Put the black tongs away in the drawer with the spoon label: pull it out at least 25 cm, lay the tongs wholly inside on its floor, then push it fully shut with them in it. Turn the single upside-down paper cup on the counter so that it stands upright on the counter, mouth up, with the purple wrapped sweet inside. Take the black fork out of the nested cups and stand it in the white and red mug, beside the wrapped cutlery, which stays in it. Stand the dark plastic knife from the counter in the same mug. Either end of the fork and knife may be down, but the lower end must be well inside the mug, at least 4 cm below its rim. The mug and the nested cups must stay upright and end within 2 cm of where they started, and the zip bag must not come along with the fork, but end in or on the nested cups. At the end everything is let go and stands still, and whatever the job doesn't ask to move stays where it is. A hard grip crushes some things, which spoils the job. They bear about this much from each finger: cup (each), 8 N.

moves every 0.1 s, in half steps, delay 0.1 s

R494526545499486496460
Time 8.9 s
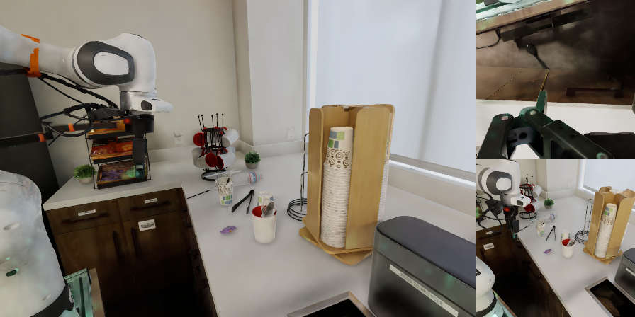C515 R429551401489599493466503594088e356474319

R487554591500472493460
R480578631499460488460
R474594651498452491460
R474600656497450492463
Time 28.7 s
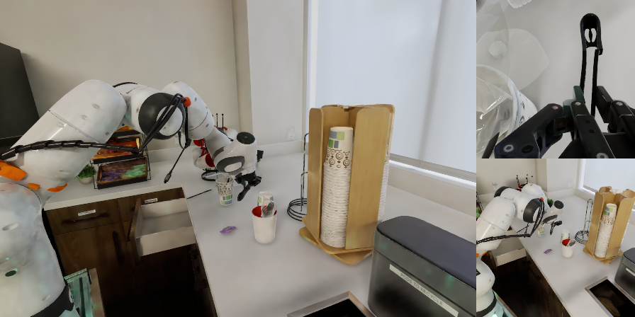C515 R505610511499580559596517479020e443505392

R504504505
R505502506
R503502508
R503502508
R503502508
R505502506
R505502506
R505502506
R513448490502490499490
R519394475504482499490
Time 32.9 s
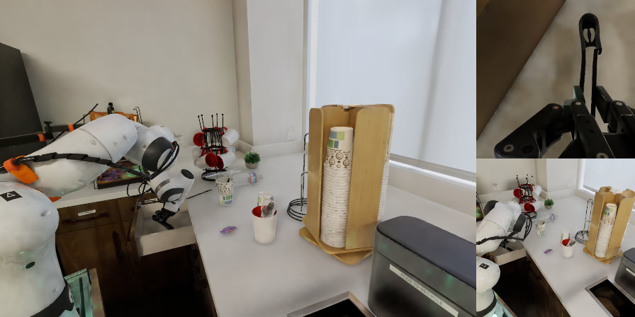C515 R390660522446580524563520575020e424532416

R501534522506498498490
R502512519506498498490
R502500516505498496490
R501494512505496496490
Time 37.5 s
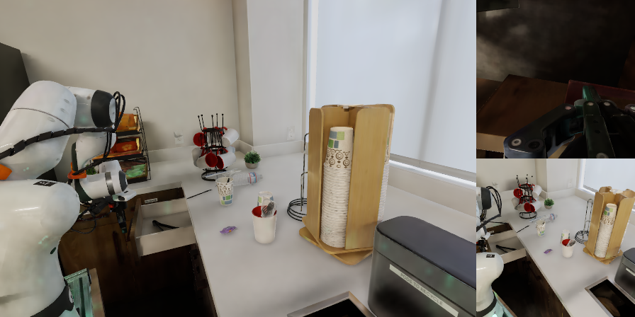C515 R358649489502600500452501588000e387502412

R506490508
R503490508
R502492503
R503494500
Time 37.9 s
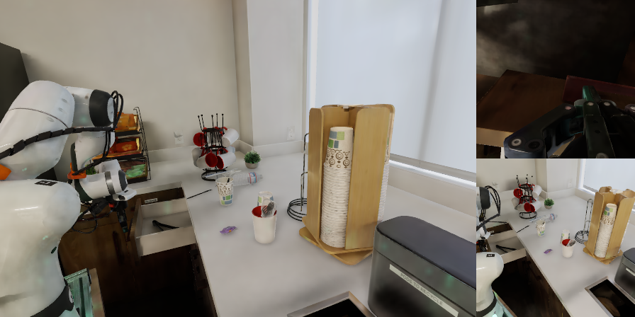C515 R358648491504600501451501587000e386501412

hold
hold
R502500496
R499500496
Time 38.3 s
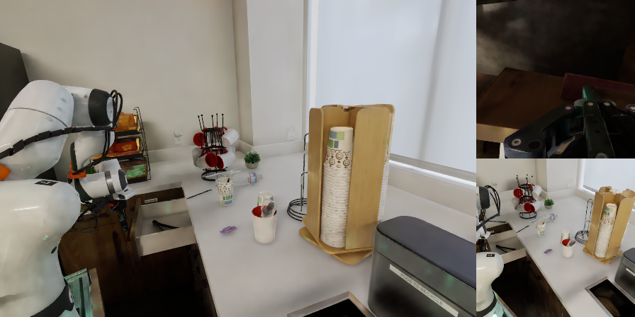C515 R359648491504600501451501587000e386501412

R499500496
R499500496
R499500496
R499500496
R499500496
R526500505
R554500514
R583500527502500496500
R605500535504502489500
R500500500500500500500
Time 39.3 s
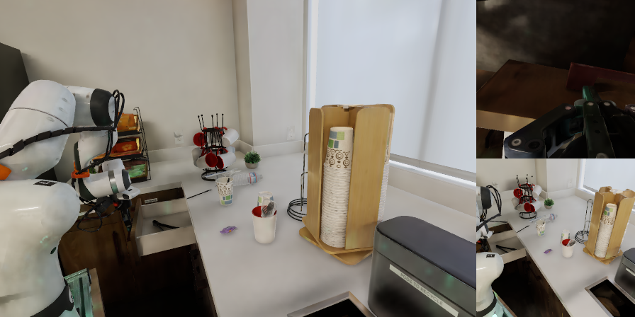C515 R363648492504600501452501587000e387501412

R500500500
R490500497
R490500497
R493500498
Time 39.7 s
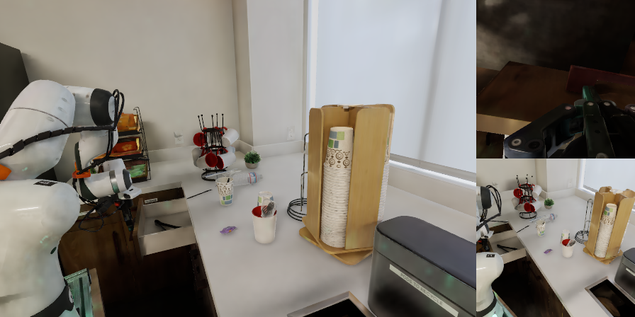C515 R364648492505600501451502587000e387501412

R494500499
R496500498
hold
hold
hold
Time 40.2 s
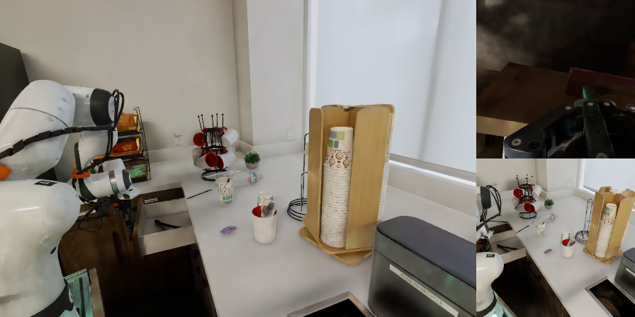C515 R364648492505600501451502587000e387501412

hold
R508500504
R515500506501502504500
R535500513
R549500518
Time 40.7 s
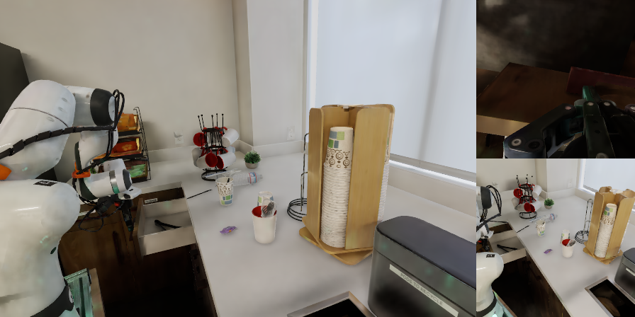C515 R365648492504600500452502588000e388501412

R576500530505500494500
R604500541508500481500
R633500552511500469500
R656500559514500459500
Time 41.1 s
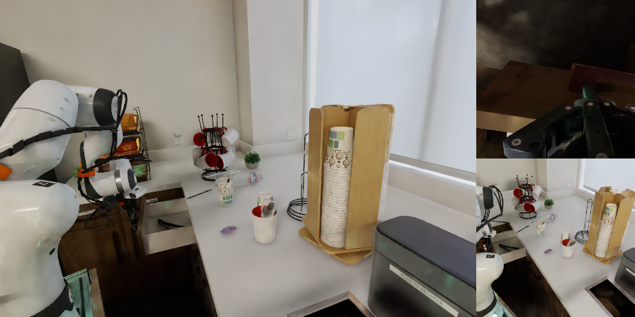C515 R373648494506600502452502587000e389501412

R667500566518502454500
R669500569519502450500
R664502573521502449500
R657506576522502450500
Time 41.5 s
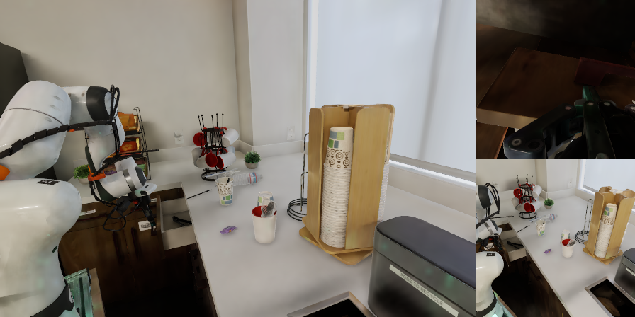C515 R395647500527596507452507588000e385503413

R652508577521500451500
R649508580521500451500
R640508577520498454500
R630506574520498454500
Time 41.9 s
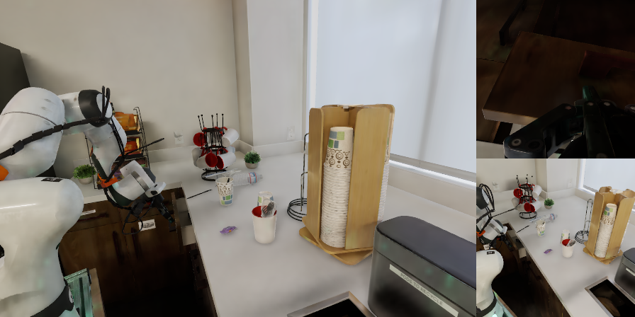C515 R413647505544589512455510589000e381507415

R603506565518496464500
R577506557515496471500
R544506547513496480500
R520504540510496487500
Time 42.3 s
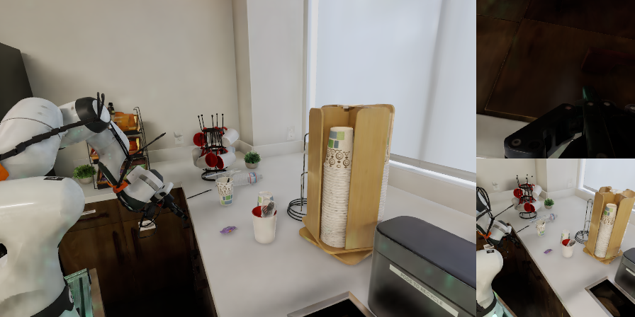C515 R428647511558580516457513589000e378514417

R506504534508496491500
R500504530507494492500
R502504529507494492500
R501504527507496492500
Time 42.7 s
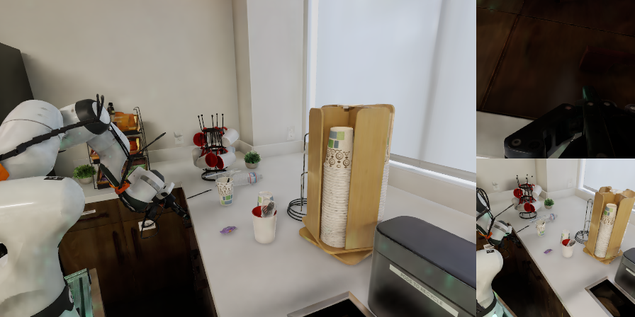C515 R429647512559579517457512589000e377516418

R501504524506496495500
R505504519505498496500
R507502512
R508500507
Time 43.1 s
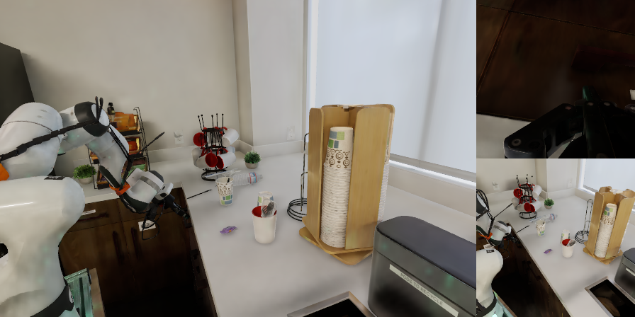C515 R428648514560577520456511589000e376518418

R508500504
R508498504
R510498503
R510498503
R508498501
R508498501
R508498501
R508498501
R508498501
R472462486501504502500
R437424470504508505500
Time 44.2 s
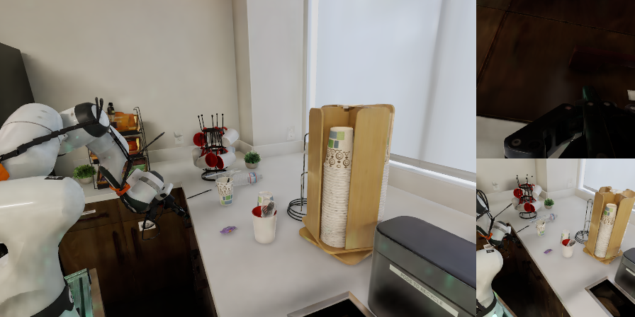C515 R428648515560577520456511589000e376517418

R439374456508530517538
R447336435509550528538
R473314415509566541535
R487308404511572550525
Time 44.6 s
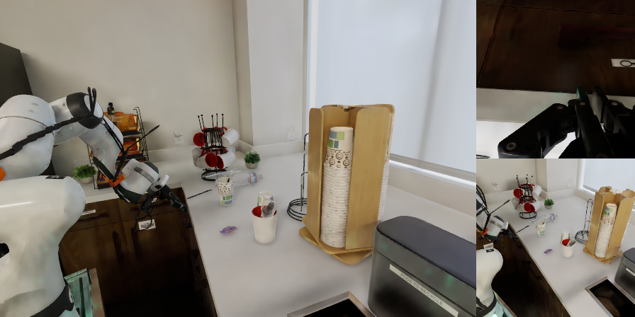C515 R425629516559579517472500596022e377506412

R502316400511574557515
R510326401513572560506
R524340406515568562500
R533350414517564562500
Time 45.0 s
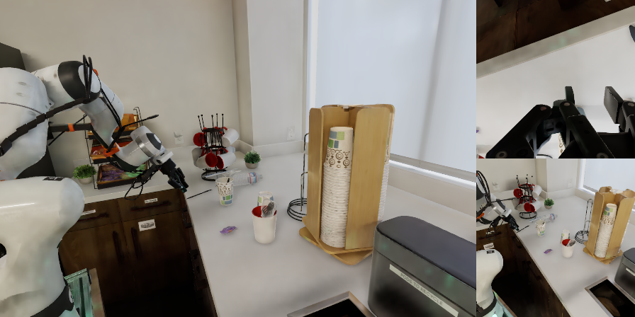C515 R434601509544590507513486598038e387488401

R552370423519560564500
R567388433521558564500
R588422447521560564500
R602450462521562564500
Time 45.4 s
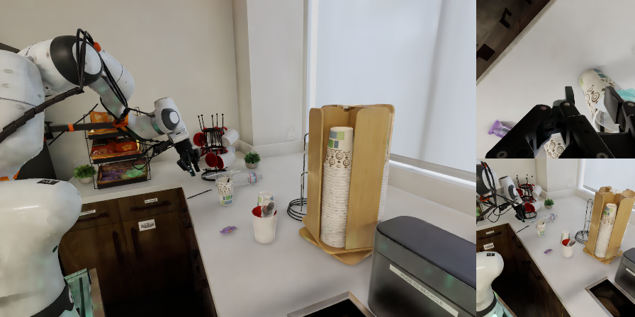C515 R452582501521597509551481584038e398479391

R609484482521562560500
R613508499520562555500
R597526514516554551500
R581538526514546545500
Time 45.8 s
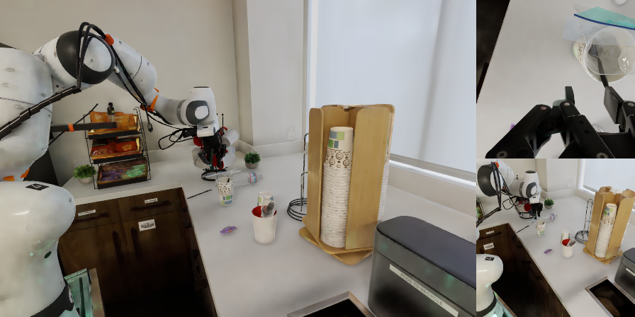C515 R477579496502599517581488558038e409480390

R546534533510532536500
R517524535509522528500
R484510535507510522500
R463500531505504519500
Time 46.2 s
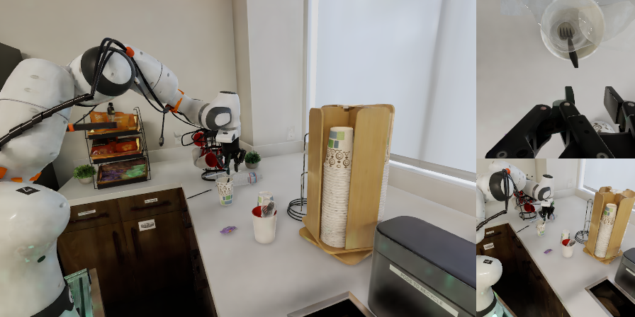C515 R490585497496598521590494544038e416486395

R452494527505500516500
R451492522504498515500
R452492517504498515500
R455494514504498515500
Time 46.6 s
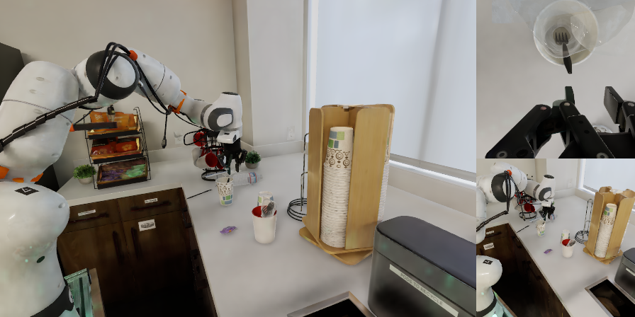C515 R488585499494597521590496543038e417488396

R463494511501498512500
R475496504502498509500
R487496500
R496498498
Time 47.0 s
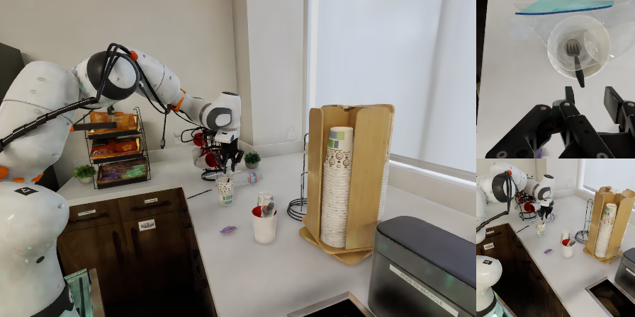C515 R484584500489597522590500544038e417488396

R499498496
R499496496
R498496497
R498498497
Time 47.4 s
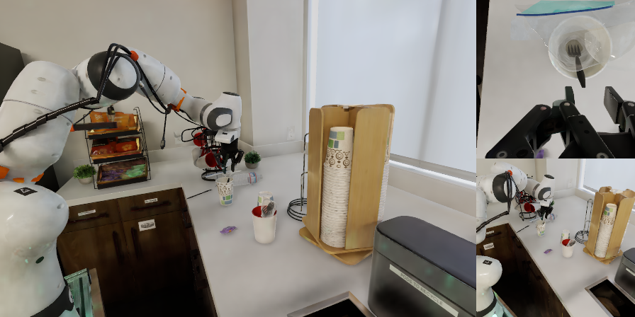C515 R484584500488597522590501543038e418488396

hold
hold
hold
hold
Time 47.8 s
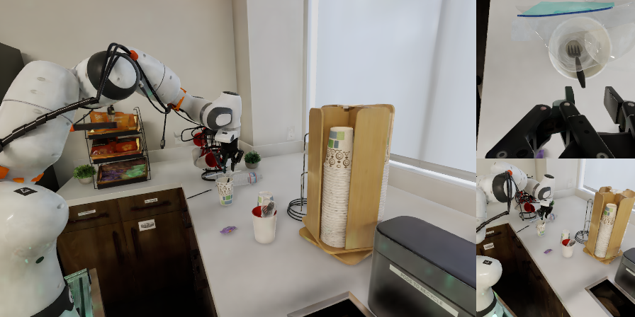C515 R484584500488597523590500544038e418488396

hold
hold
R497526502499502498500
R493552508
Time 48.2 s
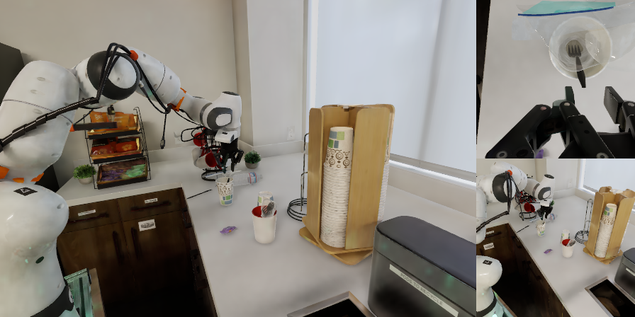C515 R484584500488597522590501544038e418488396

R493566513
R497574522
R503562523
R507548522
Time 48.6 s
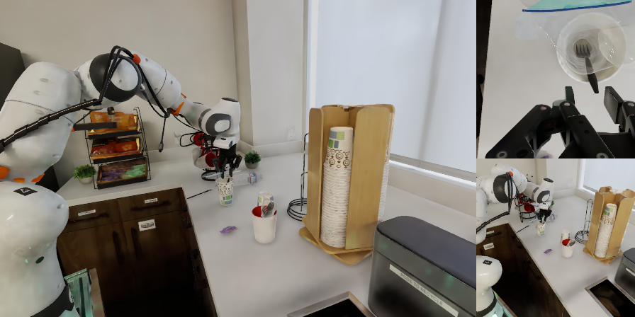C515 R481592500487597521590502544038e418489397

R512530519504502495500
R513516517505502496500
R512510516505502496500
R511508514
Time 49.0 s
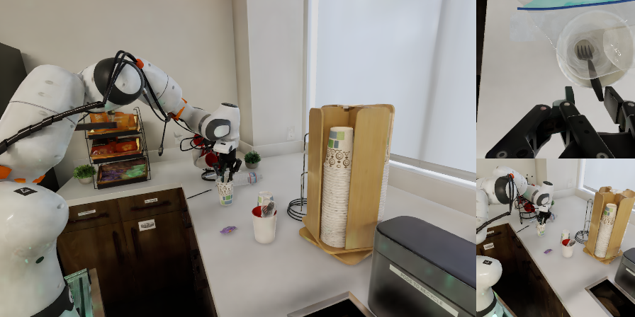C515 R481595501487597521590502544038e418491399

R513508513
R513508513
R511510511502502496462
R507510510500502497462
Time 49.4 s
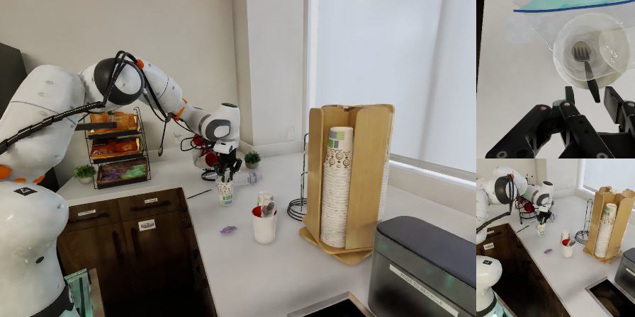C515 R482595502489597523590501543035e418491399

R503508508499500498465
R502502506500500500475
R506466495500500500486
R512430483500500500492
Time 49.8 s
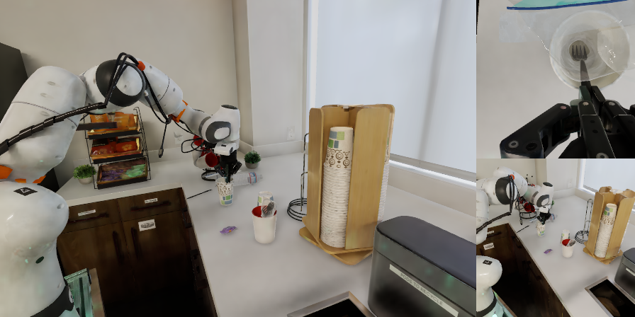C515 R482596502489597523590500543008e418491399

R516402468500500500492
R516382452498500501492
R515372441
R513374435494500502492
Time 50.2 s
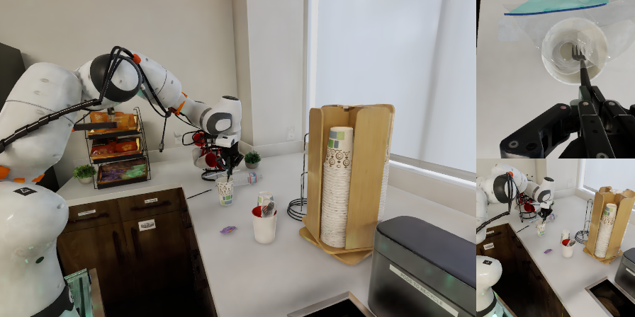C515 R486583501490596526590498543008e418488395

R510378431492500503492
R509384433491500502492
R509388436491500502492
R511392439493502500492
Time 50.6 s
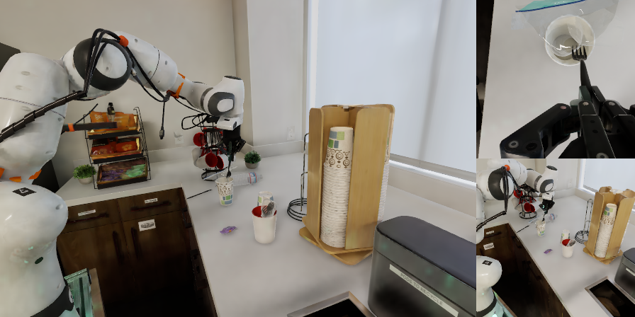C515 R488566495489596526590498544008e417482388

R509414446493502500492
R506434452491502502492
R502462463491504502492
R500482470491504502492
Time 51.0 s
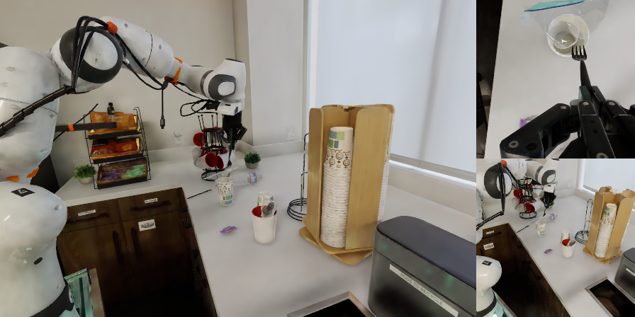C515 R490554491489596526590498544008e416478384

R501494474490504500492
R499498476490504500492
R499498476490504500492
R500498477490504500492
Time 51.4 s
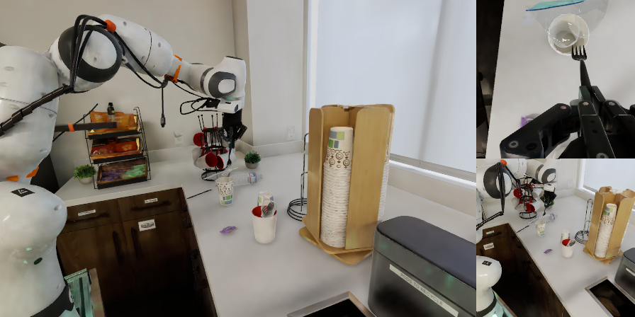C515 R490554490489596525590499544008e416478384

R500496480493504500492
R500494487
R500492493
R499494496
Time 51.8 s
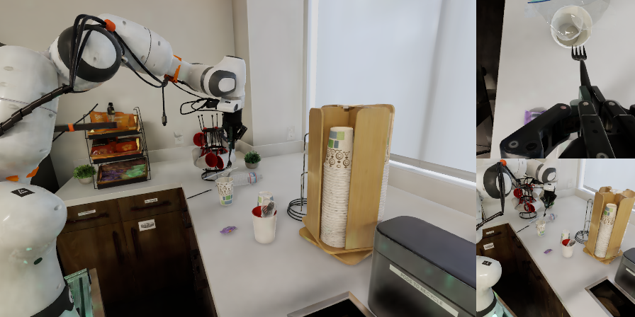C515 R490554488489597522590500543008e416478384

hold
hold
hold
hold
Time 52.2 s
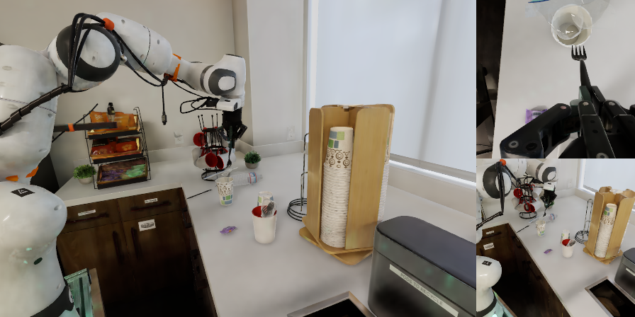C515 R490553487489597522590500543008e416477383

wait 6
R519514453489488486492
R538524405477476473492
R552532364467466460492
R553532346464460457492
R547528348466460458492
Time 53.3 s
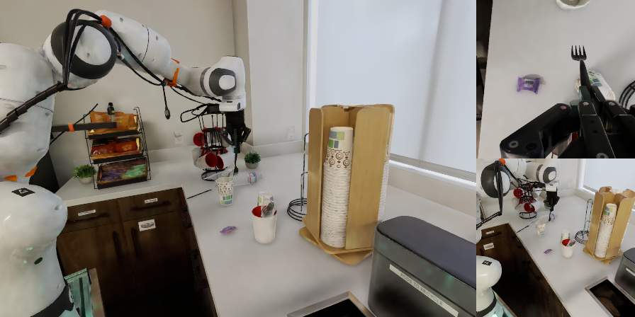C515 R499558471504600505585494553008e414475380

R539528354468460462492
R531524373473462465492
R525524388477464470492
R516518409482468476492
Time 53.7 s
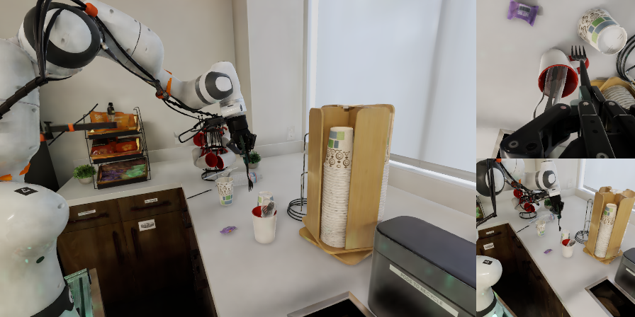C515 R507562451524596488574490567008e411471373

R511514426485472481492
R505508451492476486492
R501504469496482491492
R496500485501486494492
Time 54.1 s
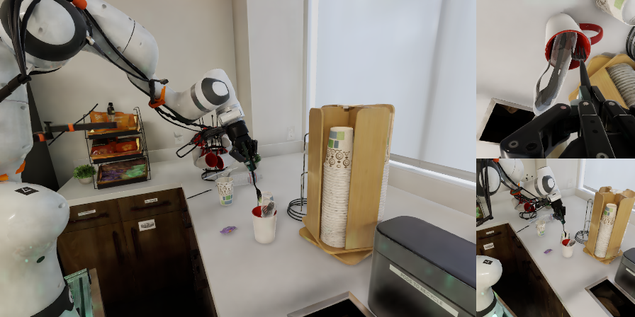C515 R510564440533593483567490574008e410468367

R495498496502488496492
R495496504503490498492
R496496505503492498492
R498528507504492499492
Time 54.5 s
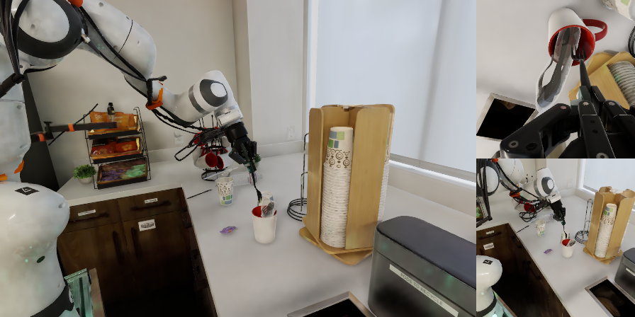C515 R509564439534592483565490575008e409468366

R498560507504494499492
R497590502
R501606502
R506608505
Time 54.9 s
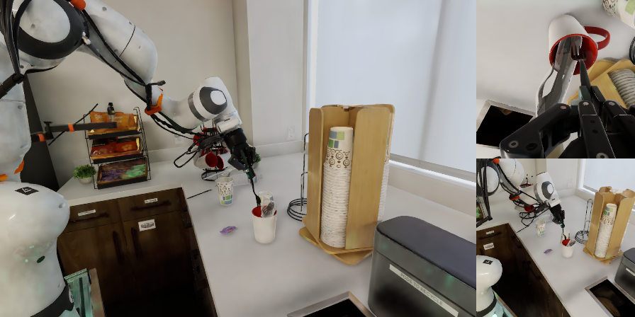C515 R508572439534593485563489577008e410468367

R509606506
R512582506
R512560506
R512532506
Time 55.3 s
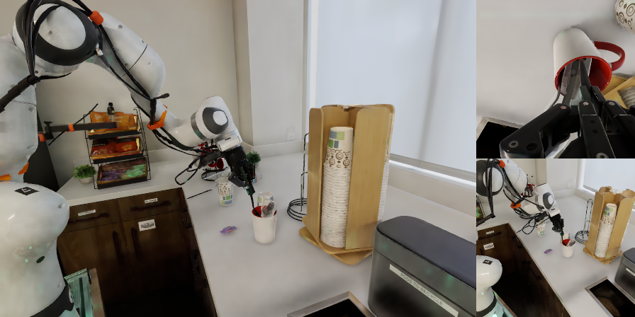C515 R508587439534593485563489577008e412471372

R510514507
R509506506
R509502506
R509502506
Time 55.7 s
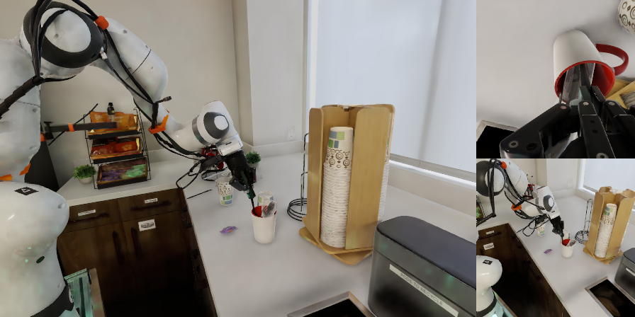C515 R508589439534593485563489577008e412472374

R509502506
R508504504
R505504504
R502504503
